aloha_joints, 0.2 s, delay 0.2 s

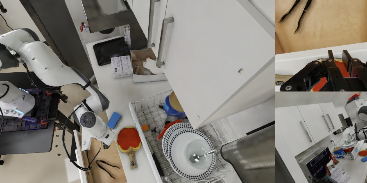R joints 13 40 -39 -115 45 149 -62, 557 -282 63, 11 -7 -99, -7 99 -8, 22. Camera 706 -511 1120, 4 45 -89, 100 -8 0
[0.226, 0.700, -0.687, -2.005, 0.793, 2.599, -1.087, 0.25]

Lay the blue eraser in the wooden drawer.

[0.275, 0.605, -0.662, -2.049, 0.666, 2.539, -1.314, 0.25]
